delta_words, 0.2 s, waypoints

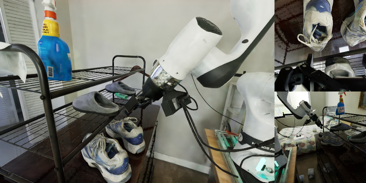R 1 201 424, -44 80 40, -68 0 -74, 88. Camera 404, 1 28 96, 100 -4 0

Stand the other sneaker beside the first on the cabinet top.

R down 1 tipright 1
